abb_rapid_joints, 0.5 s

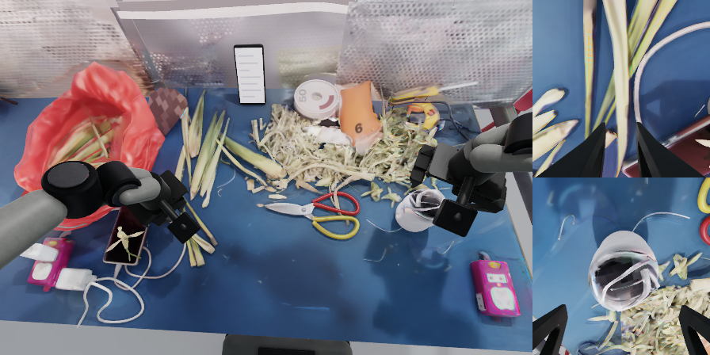R joints -32 55 -26 -94 -34 -51 -83, 457 -273 132, 0 0 -100, 43 90 0, 89. L joints -39 58 -52 -97 -34 -15 -68, 430 250 53, -1 0 -100, -74 67 0, 24. Camera 227 0 638, 45 8 -89, 5 -100 -6
T_ROB_R: MoveAbsJ [-32.1,55.1,-26.2,-94.1,-33.6,-50.5,-83.4], vmax, fine, tool0;
T_ROB_R: g_MoveTo 88.6;
T_ROB_L: MoveAbsJ [-38.5,58.2,-52.1,-96.9,-33.7,-14.5,-67.6], vmax, fine, tool0;
T_ROB_L: g_MoveTo 24.5;

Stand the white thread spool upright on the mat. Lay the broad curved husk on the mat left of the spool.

T_ROB_R: MoveAbsJ [-26.9,49.5,-24.8,-89.9,-45.4,-51.5,-77.0], vmax, fine, tool0;
T_ROB_R: g_MoveTo 89.7;
T_ROB_L: MoveAbsJ [-35.9,55.1,-51.3,-92.4,-37.4,-16.1,-65.1], vmax, fine, tool0;
T_ROB_L: g_MoveTo 25.8;
